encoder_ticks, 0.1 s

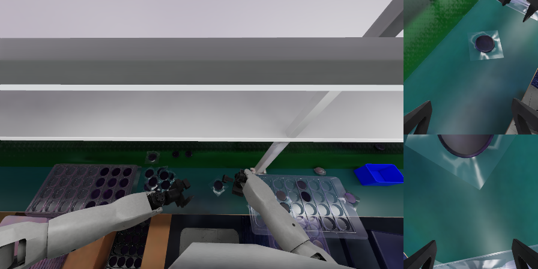R joints 2 -17 27 80 59 -38 66, 401 -154 70, 0 1 -100, 96 -29 0, 79. L joints 20 61 -80 -105 40 7 -4, 350 143 194, 41 -59 -70, -82 -58 0, 84. Torso joints -30. Base. Camera 164 59 1012, 56 2 -83, 2 -100 -1
2066,1852,2360,2961,2720,1614,2795,79,2276,2740,1141,852,2508,2130,2002,84,-30,0,0,2048

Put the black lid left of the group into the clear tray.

2048,1865,2372,2943,2733,1604,2798,79,2276,2740,1141,852,2508,2130,2002,84,-30,0,0,2048
